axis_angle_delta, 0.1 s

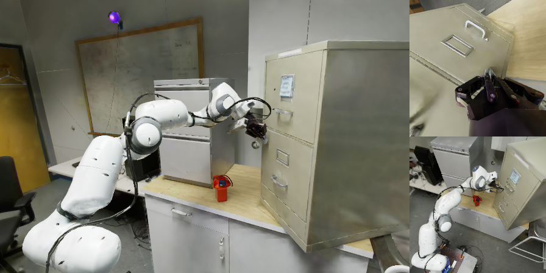R 797 -249 383, 36 -56 -75, 41 82 -41, 0. Camera -192 -533 662, 82 52 -25, 53 -85 -3

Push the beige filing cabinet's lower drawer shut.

position: 0.7 -1.4 0.3; rotation: -0.93 0.05 0.36 1.0; gripper: 0.0
